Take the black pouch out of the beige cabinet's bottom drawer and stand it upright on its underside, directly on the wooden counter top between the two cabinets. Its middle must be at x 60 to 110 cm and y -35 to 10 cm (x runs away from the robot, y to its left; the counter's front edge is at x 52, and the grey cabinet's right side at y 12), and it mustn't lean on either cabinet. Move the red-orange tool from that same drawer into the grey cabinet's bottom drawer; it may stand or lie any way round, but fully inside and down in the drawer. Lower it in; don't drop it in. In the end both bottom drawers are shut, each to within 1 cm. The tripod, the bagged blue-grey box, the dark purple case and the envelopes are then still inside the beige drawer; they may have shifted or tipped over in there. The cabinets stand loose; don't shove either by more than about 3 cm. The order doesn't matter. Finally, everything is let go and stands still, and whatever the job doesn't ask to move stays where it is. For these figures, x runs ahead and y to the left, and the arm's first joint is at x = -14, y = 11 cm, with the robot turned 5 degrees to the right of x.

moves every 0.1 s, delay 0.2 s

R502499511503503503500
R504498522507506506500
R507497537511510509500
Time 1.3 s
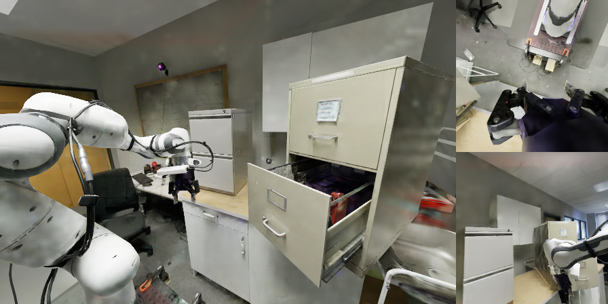C514 R445601399505595470404512524087e396510312

R511495548513513511500
R511494544511512510500
R512494547511513511500
R512494550512514512500
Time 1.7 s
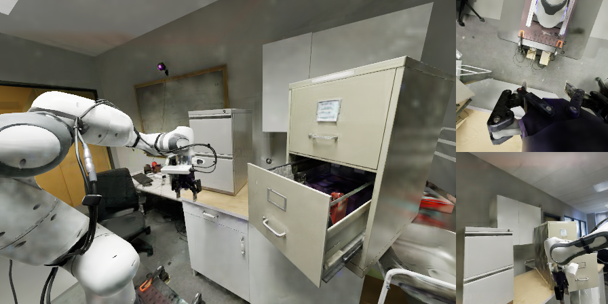C514 R445601406497598478405504530087e397510314

R511494544511512510500
R513494546511513511500
R513493549512514511500
R511493544511512510500
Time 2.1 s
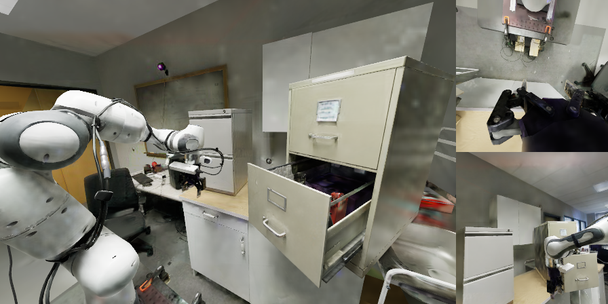C514 R447600418485598491409490540087e402508320

R513493546511512510500
R513493549512513511500
R512494543511511510500
R513494545512512510500
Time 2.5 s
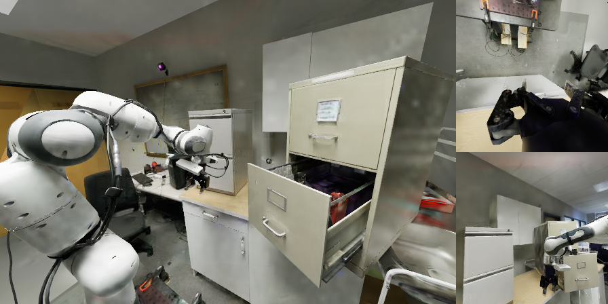C514 R450598431474596507417474549087e406508326

R514494548513512511500
R513494543511510510500
R514494545512510510500
R514494549513511510500
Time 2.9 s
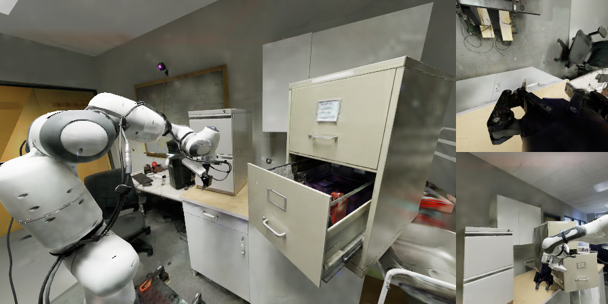C514 R452597443466591522427460556087e410508331

R513495543512509509500
R513495545512510509500
R514495549514511510500
R512495544512509508500
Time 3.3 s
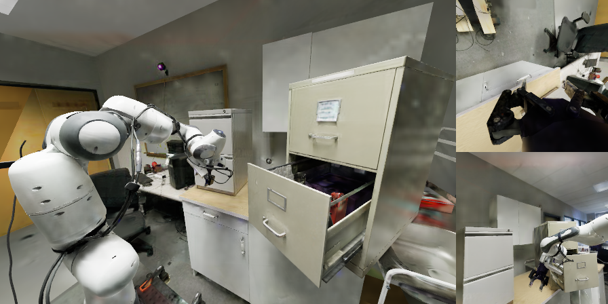C514 R454596454460584536439446558087e413508336

R513495546513510509500
R513495549514511510500
R512495544512509508500
R512497546512510508500
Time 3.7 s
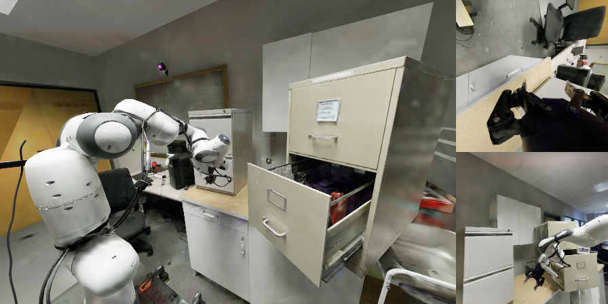C514 R456596464458577548450436558087e416509341

R512496550513511509500
R511496545512509507500
R511497548513510508500
R512497551514511508500
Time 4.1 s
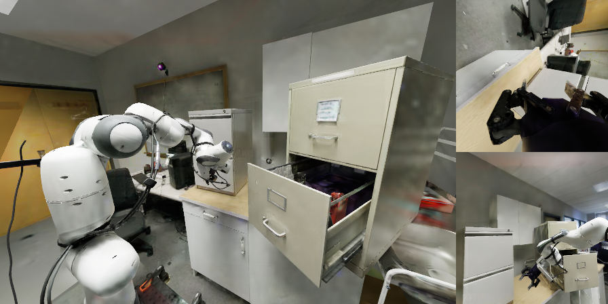C514 R459595477457564564465423553087e419511347

R511497546512510507500
R511498548512511508500
R512497551513512508500
R511496545512510507500
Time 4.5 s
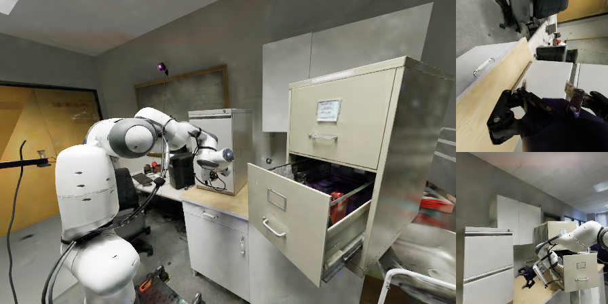C514 R461594489459551575479414547087e422513353

R512498548512511507500
R513498551513512508500
R512497545512511507500
R511499545511511507500
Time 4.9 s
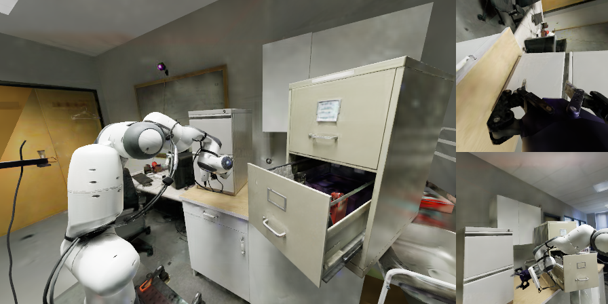C514 R463594500463538585493408538087e425516360

R512498542510510506500
R511497540510510505500
R509497530507507503500
R510498527505505501500
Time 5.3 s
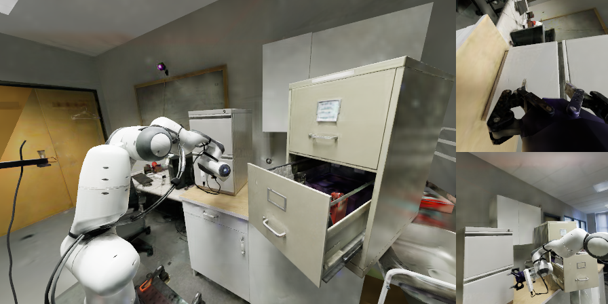C514 R465594511470525592505404528087e427520366

R510497524503504500500
R511496523503503500500
R509497522502503500500
R508498520502503500500
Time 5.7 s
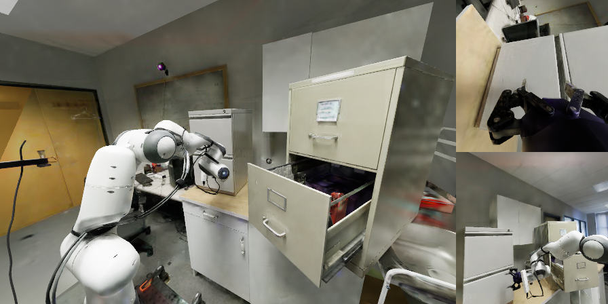C514 R466594516473521594509403524087e429523370

R508498519502503500500
R507498519502503500500
R507498518502502500500
R506498516
